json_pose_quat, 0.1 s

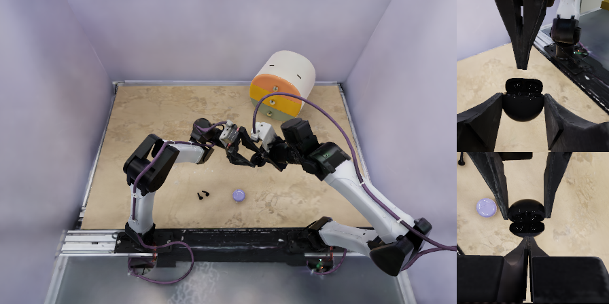R 226 -116 220, 43 55 -71, 86 -49 14, 0. L 246 -82 191, -47 -88 6, -88 46 -12, 49. Camera -156 15 951, 49 -1 -87, 0 -100 1
{"right": {"position": [0.226, -0.116, 0.220], "rotation": [0.133, -0.787, -0.486, -0.355], "gripper": 0.000}, "left": {"position": [0.246, -0.082, 0.191], "rotation": [0.601, 0.314, -0.609, 0.411], "gripper": 0.049}}

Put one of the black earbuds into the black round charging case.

{"right": {"position": [0.183, -0.106, 0.220], "rotation": [0.173, -0.788, -0.461, -0.370], "gripper": 0.015}, "left": {"position": [0.254, -0.080, 0.193], "rotation": [0.599, 0.318, -0.607, 0.414], "gripper": 0.006}}
